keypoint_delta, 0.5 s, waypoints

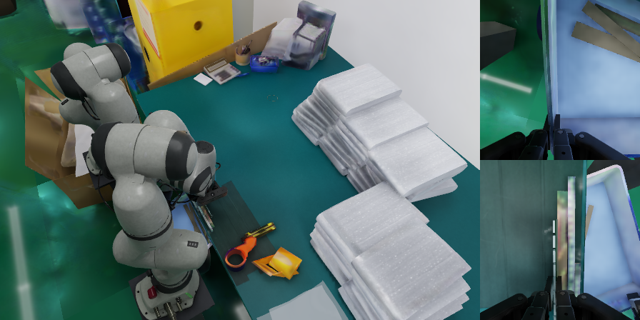R -154 1163 640, -10 99 -6, -87 -11 -48, 7. L -341 1244 631, -19 96 -22, 76 0 -65, 6. Camera 1190, 0 81 59, 100 0 0

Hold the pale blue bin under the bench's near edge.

R485500492494499498506501505 L500500500496500504504500496
